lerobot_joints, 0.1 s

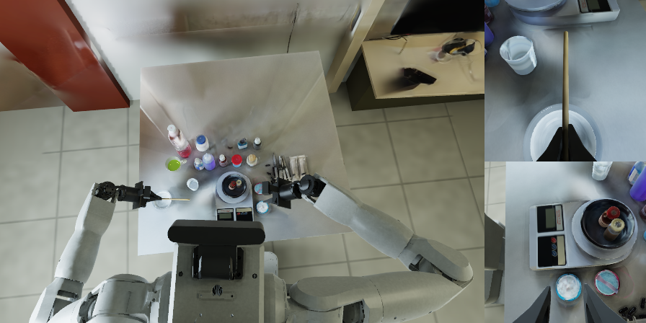R joints -26 -72 59 126 -29 -26 42, 341 -136 187, -3 66 -75, 100 -1 -5, 28. L joints -22 45 2 -104 4 -4 76, 351 287 81, 0 -78 -62, -100 1 -2, 5. Camera 80 -46 1426, 31 0 -95, 2 -100 0
{"right_j1.pos": -26.3, "right_j2.pos": -71.7, "right_j3.pos": 59.0, "right_j4.pos": 125.9, "right_j5.pos": -28.7, "right_j6.pos": -26.0, "right_j7.pos": 41.7, "right_grip.pos": 32, "left_j1.pos": -22.4, "left_j2.pos": 44.6, "left_j3.pos": 2.0, "left_j4.pos": -103.6, "left_j5.pos": 4.1, "left_j6.pos": -4.4, "left_j7.pos": 75.9, "left_grip.pos": 6}

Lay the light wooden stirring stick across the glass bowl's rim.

{"right_j1.pos": -26.3, "right_j2.pos": -71.7, "right_j3.pos": 58.9, "right_j4.pos": 125.9, "right_j5.pos": -28.7, "right_j6.pos": -26.0, "right_j7.pos": 41.7, "right_grip.pos": 34, "left_j1.pos": -22.7, "left_j2.pos": 45.0, "left_j3.pos": 2.8, "left_j4.pos": -102.1, "left_j5.pos": 4.9, "left_j6.pos": -5.8, "left_j7.pos": 76.7, "left_grip.pos": 0}
